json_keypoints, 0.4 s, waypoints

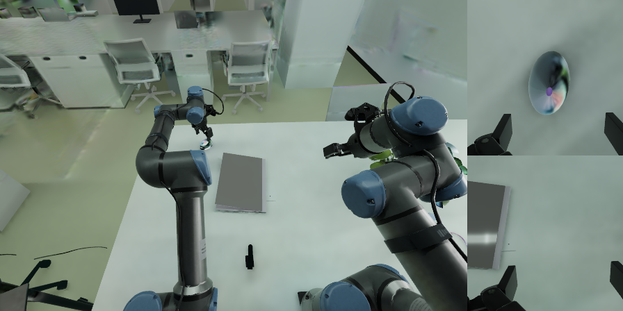R 380 -339 421, 47 0 -88, 0 -100 0, 88. L 852 178 90, 2 -1 -100, -67 -74 -1, 88. Camera -64 18 935, 67 -1 -74, -4 -100 -2
{"right": {"points": [323.5, -338.7, 527.3, 380.1, -285.1, 421.4, 379.8, -392.6, 421.4]}, "left": {"points": [848.9, 178.7, 210.3, 815.7, 137.6, 89.8, 887.5, 217.7, 90.8]}}

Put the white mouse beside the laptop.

{"left": {"points": [873.4, 170.0, 192.8, 836.2, 131.6, 72.7, 910.9, 209.0, 72.9]}}
